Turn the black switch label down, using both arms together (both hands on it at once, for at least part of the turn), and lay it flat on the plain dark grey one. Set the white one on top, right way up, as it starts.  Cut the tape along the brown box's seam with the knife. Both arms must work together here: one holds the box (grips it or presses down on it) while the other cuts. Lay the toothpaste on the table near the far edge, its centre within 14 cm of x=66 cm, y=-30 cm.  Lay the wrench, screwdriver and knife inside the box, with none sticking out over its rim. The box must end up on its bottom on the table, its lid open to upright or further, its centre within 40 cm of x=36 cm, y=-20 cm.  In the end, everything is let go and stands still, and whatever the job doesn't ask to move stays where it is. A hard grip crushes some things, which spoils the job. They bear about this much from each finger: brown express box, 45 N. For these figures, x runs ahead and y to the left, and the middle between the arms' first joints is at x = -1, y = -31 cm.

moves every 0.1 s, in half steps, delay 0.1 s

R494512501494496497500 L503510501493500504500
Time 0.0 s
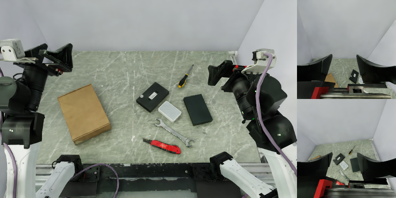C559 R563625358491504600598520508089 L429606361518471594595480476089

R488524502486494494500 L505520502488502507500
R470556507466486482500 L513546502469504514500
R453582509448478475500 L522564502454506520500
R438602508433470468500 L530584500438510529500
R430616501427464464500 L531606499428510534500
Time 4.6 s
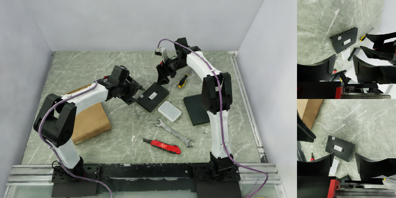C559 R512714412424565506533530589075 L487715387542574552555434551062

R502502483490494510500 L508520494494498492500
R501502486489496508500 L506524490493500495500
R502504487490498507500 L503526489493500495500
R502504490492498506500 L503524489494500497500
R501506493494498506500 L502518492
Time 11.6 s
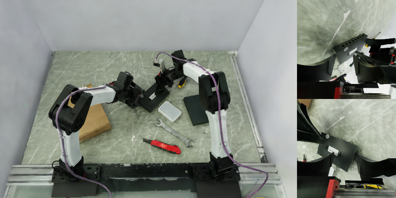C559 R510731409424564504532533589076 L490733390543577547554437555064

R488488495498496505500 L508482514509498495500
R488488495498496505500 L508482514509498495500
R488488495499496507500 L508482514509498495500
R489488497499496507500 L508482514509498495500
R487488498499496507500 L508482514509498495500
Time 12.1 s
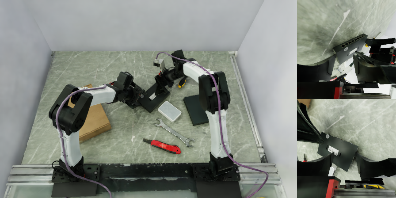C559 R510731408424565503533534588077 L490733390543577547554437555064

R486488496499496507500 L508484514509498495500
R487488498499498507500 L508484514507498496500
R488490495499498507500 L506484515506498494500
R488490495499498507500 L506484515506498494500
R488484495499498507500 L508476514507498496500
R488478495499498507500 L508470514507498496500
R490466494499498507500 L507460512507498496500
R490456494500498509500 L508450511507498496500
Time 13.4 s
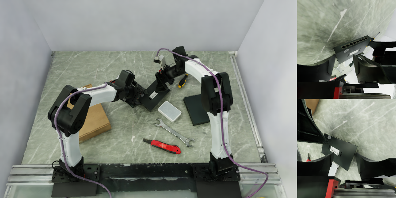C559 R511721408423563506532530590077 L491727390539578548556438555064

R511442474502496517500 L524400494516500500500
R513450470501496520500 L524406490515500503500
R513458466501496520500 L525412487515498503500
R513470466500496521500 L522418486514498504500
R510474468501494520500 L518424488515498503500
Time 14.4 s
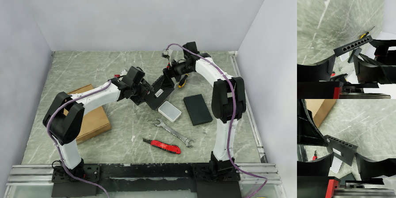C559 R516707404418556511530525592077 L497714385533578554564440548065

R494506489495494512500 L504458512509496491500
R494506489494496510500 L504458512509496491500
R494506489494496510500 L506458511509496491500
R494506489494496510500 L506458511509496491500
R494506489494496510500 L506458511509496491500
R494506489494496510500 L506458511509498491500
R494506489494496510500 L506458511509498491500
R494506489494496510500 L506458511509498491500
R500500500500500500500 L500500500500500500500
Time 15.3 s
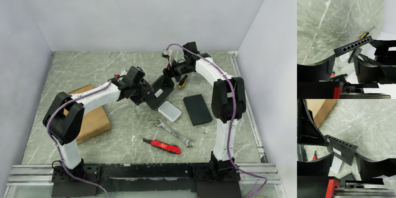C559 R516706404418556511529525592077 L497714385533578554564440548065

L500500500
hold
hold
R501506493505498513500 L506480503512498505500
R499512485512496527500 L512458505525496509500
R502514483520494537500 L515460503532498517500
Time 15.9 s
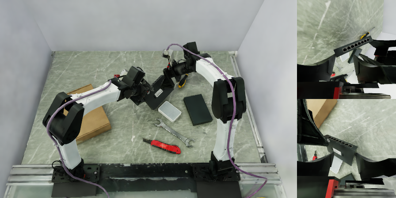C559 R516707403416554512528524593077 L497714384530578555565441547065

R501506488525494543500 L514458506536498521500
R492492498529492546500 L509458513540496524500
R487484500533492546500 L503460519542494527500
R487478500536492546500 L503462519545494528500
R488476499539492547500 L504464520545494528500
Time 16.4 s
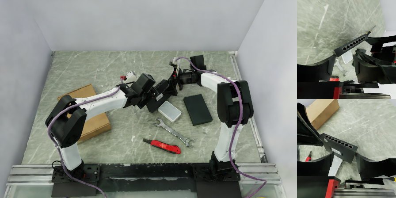C559 R519712400408536518526518595077 L500712381519573566577447536065

R491474500541490546500 L503468523545494528500
R493470499543488547500 L502474524543494529500
R492470498543488547500 L498482526544492531500
R494480492542486545500 L496492522541492535500
R493498488534486534500 L493510522530492527500
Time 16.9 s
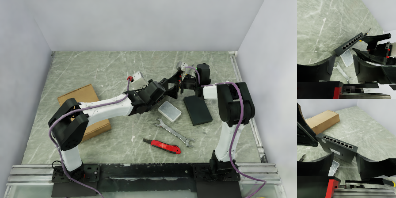C559 R520711401404512525526506596077 L503707380510558580585453523065

R493506483527486524500 L487528523520490521500
R495510478523486517500 L479540525512490514500
R493504479520484512500 L470548525508488511500
R493506474518484508500 L469552523507488512500
R491510471514482506500 L467554520504490512500
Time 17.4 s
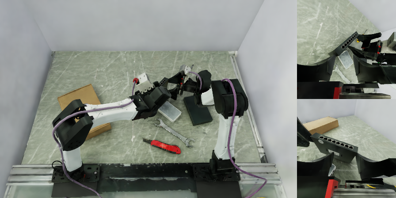C559 R521713402404502527527502596077 L507706380509552585587454519065

R490514469514482504500 L466558518502490512500
R490518469512482505500 L466560518502490512500
R489522467511482503500 L467562515500490513500
R491524466509482504500 L467562515500490513500
R490522464504482503500 L467556515500490513500
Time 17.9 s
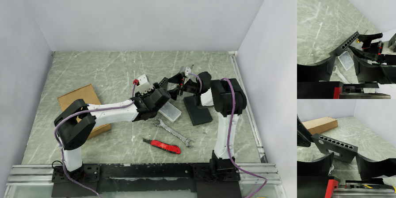C559 R521714403404500527527498596077 L506709380508551585587454519065

R490522464504482503500 L466552513499492512500
R489522463501482502500 L468548513499492512500
R489522463501482502500 L468548513499492512500
R489522463501482502500 L468546513499492512500
R489522463501482502500 L468546513499492512500
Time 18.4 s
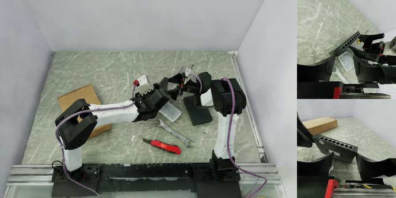C559 R521714403404499528528497596077 L506710381508551586587454519065

R489522463501482502500 L468546513499492512500
R489522463501482502500 L468546513499492512500
R489522463501482502500 L468546513499492512500
R489522463501482502500 L468546513499492512500
R489522463501482502500 L468546513499492512500
R489522463501482502500 L468546513499492512500
R489522463501482502500 L468546513499492512500
R500500500500500500500 L500500500500500500500
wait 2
L494502506
L494502506
L494502506
L494502506
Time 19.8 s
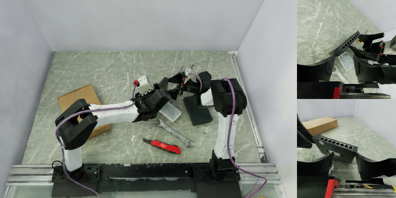C559 R521714403404500528528499596077 L507710380508551586587454519065

R499504498 L492508506
R498506496 L493514508
R498506496 L493522508
R498506496 L493528508
R498506496 L495530507
R499506498 L493530508
R503506505 L488532502
R508504514 L482534500
R515506524 L472536490
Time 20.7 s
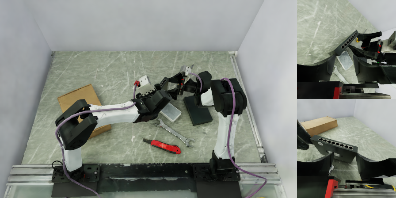C559 R522714404404501528528500596077 L509708380511549587585451517065

R521506532505498502500 L461540478497496506500
R524494532507498501500 L451540467494496510500
R528486535510502502500 L443532460492496515500
R532456539510510502500 L439502467492496518500
R535426545513516500500 L438484469492496523500
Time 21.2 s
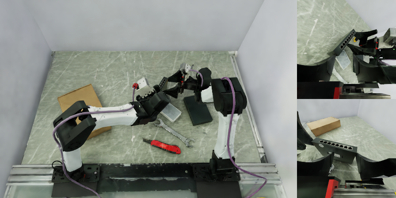C559 R521713403402501519519504598077 L510706378515545588581443516064

R531412545507530496488 L428482471489496526486
R528404553502546492489 L418488469486496533487
R524428558490568485492 L390532459478498539491
R519466558475584479500 L365570452471500543500
R524506558459602474500 L328604442464504542500
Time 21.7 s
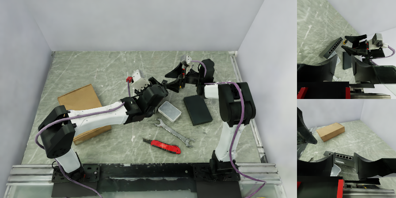C559 R517694399402504521521509597065 L508685377520536591571431511051

R531532558449614468500 L297630434459506542500
R538542563443622465500 L276638425455510538500
R548544565443626462500 L276630416454516533500
R555544566443628460500 L283630408451520531500
R563536571446628459500 L291640401448524530500
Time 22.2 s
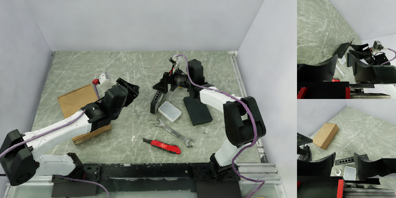C559 R509698393420535548559535573065 L472682372522535591565425513051

R564518573452628457500 L303654394441528529500
R566508569456628456500 L314670386433534527500
R570512563457626453500 L328678379425538522500
R571526557453624450500 L350680367421546508500
R574546549451622447500 L376684362417552492500
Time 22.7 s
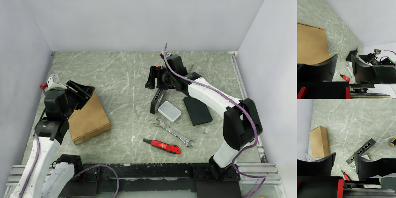C559 R505696392455568558589540522065 L425683366511540591570432521051

R577552538449620443500 L404666359424558473500
R578550531454612443500 L445634371440558460500
R576542527458604443500 L476610383457556453500
R581538529472586447500 L517582400470548453500
R583536533484570449500 L544552417481538456500
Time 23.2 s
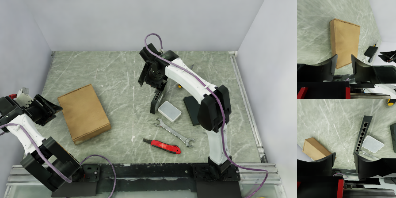C559 R503700388493594534591519464065 L393705353522566572572440534051

R586532538499548455500 L570530435486528457500
R577524552513534461500 L582520445488520456500
R568520563521522466500 L586518449486514453500
R558520575527516470500 L585518452483510452500
R555518582530514471500 L583518451483508450500
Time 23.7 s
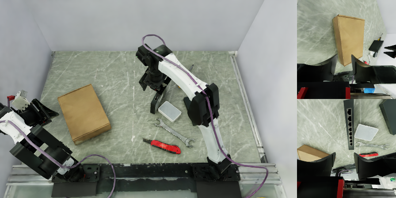C559 R508702382506598520586505450065 L391706351527566570577442526051

R552518585531512472500 L583518451483506450500
R549518583531512472500 L580518455481506451500
R545514571528510476500 L577514457481504456500
R544504561524508478500 L572510461481502460500
R538494545522506482500 L561506465483502468500
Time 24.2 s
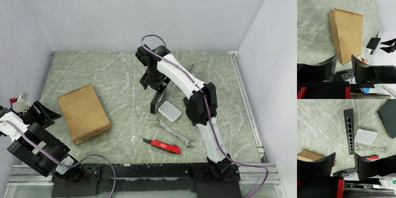C559 R510705389511596526585505447065 L397709349536564568571434524051

R532492530517504482500 L546500471484500474500
R524494519514502484500 L535498477487500480500
R520496512510500485500 L526498481489500483500
R515496508506500490500 L519498485492500489500
R508498502503500494500 L513498491494500492500
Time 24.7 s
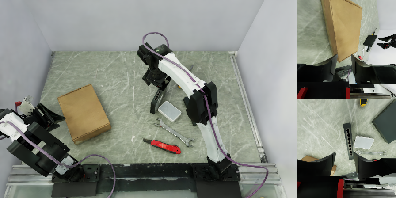C559 R513704392517593532584503446065 L401709346542564565566429527051

R504498500 L508498494495498496500
hold
hold
R500500496
R500500496
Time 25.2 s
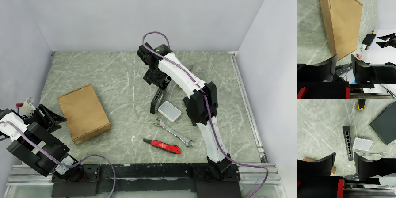C559 R514703393519592533584502446065 L402709345543564564564428528051

R500500496
R500500496
R500500496 L496500500
R500500496 L496500500
R500500496
hold
R502506490496494500500
R502514483496486500500
R507528471496476500500
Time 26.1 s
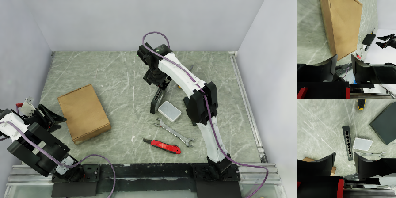C559 R514704392519593532585501447065 L402709345543564564563428529051

R509536461496468500500
R502516474503472505500
R489494492508476511500
R481494503511484512500
R483508502507488510500
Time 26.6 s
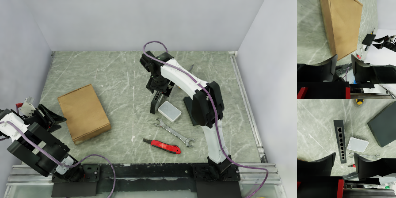C559 R517711388518593531590497457065 L402709345543564564564428529051

R487520498506492506500
R487522498504494507500
R487516498504494507500
R486510499506494506500
R487508498506494506500
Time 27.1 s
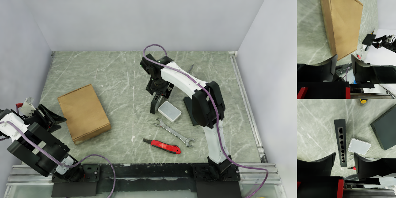C559 R517716388517593531591498458065 L402709345543564564564429529051

R489510497503496505500
R491512496503496505500
R489508497503496505500
R491506496503496505500
R490500494503496505500
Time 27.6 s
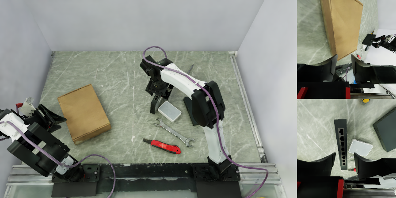C559 R517718388516593532591498458065 L402709345543564564564429529051

R490500494503496505500
R492498493502496504500
R492496493502496504500
R493494495502496504500
R494492497
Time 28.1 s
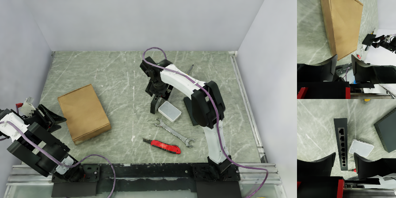C559 R516719388515593532591499459065 L402709345543564564564429529051

R497492499
R498494501
hold
hold
hold
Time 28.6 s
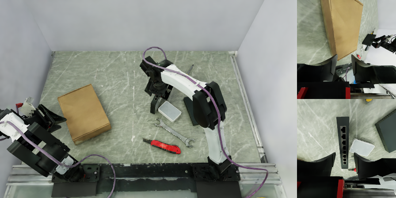C559 R515718388514593534592501460065 L402709345543564564564429529051

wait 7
R502504499499500498460
R503504501499500498460
R503504501499500498460
R503504501499500498473
R503504501499500498475
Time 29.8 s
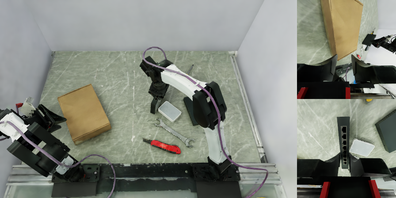C559 R515718388513593534592501460025 L402709345543564564564429529051

R502504499499500498475
R503504501499500498475
R503504501
R503504501
R503504501
R502504499
R502504499
R502504499
R502504499
R502504499
R503490501
R503476501
R503442501
R503406501
R509386500506498506490
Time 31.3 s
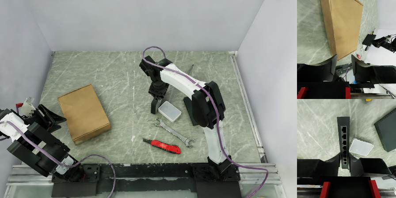C559 R516716387516594530592496461025 L402709345543564564564429529051

R513376502509496513490
R537404496510488522490
R553414490513482532490
R575422492516478543490
R582428497521474552490
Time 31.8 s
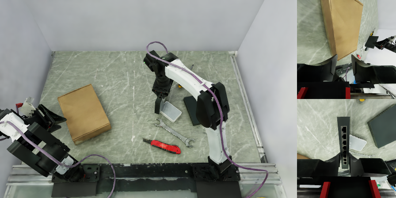C559 R524708383510596526594499467025 L402709345543564564564429529051

R543438513525476546490
R530450518525472548490
R526456518526466549490
R512462514525470546490
R532454510525472548490
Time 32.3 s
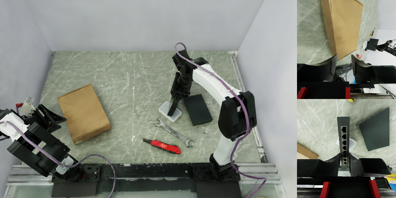C559 R539709379488596525596518477025 L402709345543564564564429529051

R538446516531470549490
R522448516529472546490
R532448510529470546490
R533452507529464550490
R516454505527468547490
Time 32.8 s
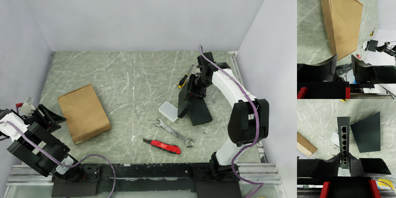C559 R552709378467591524592537488025 L402709345543564564564429529051

R530454502528468548490
R534452495528464548490
R517452493525468546490
R529458487521468548490
R532466483518464551490
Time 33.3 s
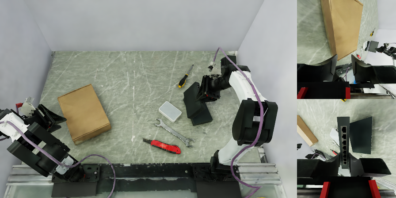C559 R563708377452584525587550500025 L402709345543564564564429529051

R516466487515468549490
R518470495518474547490
R510468502524476544490
R497460506523482540490
R487474509519490535490
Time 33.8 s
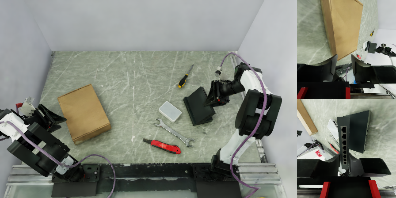C559 R571713373436575515577563513025 L402709345543564564564429529051

R482480512520496528490
R477488512516498526490
R477490512513502525490
R476494510510504524490
R480498509507506521490
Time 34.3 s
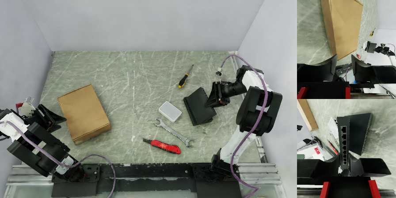C559 R571715374432572516573565520025 L402709345543564564564429529051

R481500508506506520490
R482500505505506518490
R486504503504506516490
R488508502503506514490
R489508501502506512490
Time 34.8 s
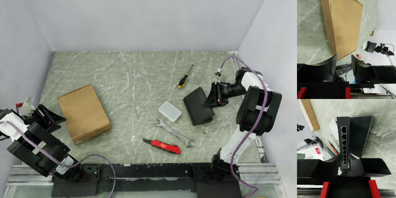C559 R570716375429569517571567521025 L402709345543564564564429529051

R489508501501506511490
R492506502501504511490
R493506504502504508490
R495506503502504508490
R495506503503502505490
